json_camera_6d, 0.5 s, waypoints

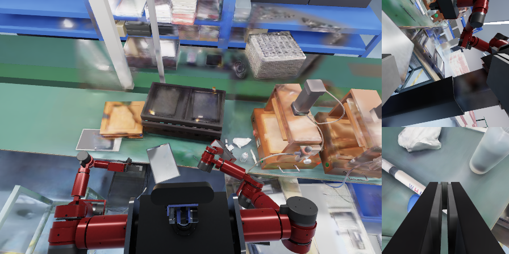R 236 160 1296, 49 17 86, 56 70 -45, 4. L -293 234 1186, 99 12 2, 4 -14 -99, 78. Camera 1253, 0 -54 -84
{"right": {"position": [0.236, 0.160, 1.296], "rotation": [0.671, -0.700, -0.245, 0.560, 0.695, -0.451], "gripper": 0.004}, "left": {"position": [-0.293, 0.234, 1.186], "rotation": [0.113, -0.983, 0.148, 0.040, -0.144, -0.989], "gripper": 0.078}}

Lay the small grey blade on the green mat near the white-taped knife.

{"right": {"position": [0.264, 0.160, 1.318], "rotation": [0.621, -0.707, -0.337, 0.555, 0.701, -0.448], "gripper": 0.000}, "left": {"position": [-0.293, 0.234, 1.186], "rotation": [0.114, -0.982, 0.150, 0.040, -0.146, -0.988], "gripper": 0.078}}
